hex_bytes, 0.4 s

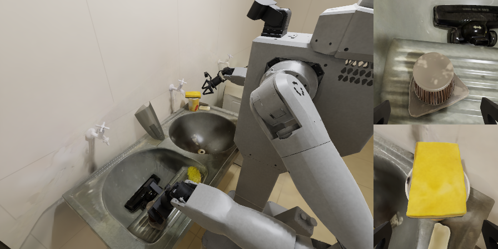R 126 588 1262, -77 64 0, 0 0 100, 89. L -115 701 411, -47 84 28, 50 -1 87, 90. Camera 753, 0 58 81, 100 0 0

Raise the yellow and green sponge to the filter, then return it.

80A7EB94D7CD80A82201E83280794E8078067FC01E
